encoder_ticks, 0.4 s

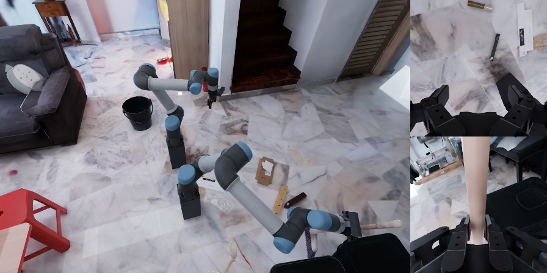R joints -241 -52 65 -150 -50 -11, 670 -850 669, 84 -17 -52, -37 -88 -30, 18. L joints -203 -116 115 -89 -89 17, 334 256 624, 1 1 -100, -65 -76 -1, 85. Camera -94 -995 1653, 19 66 -73, 96 -28 0
-692,1460,2790,338,1481,1928,18,-267,725,3357,1037,1035,2246,85

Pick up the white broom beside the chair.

-693,1456,2774,357,1513,1896,0,-267,725,3357,1037,1035,2246,85
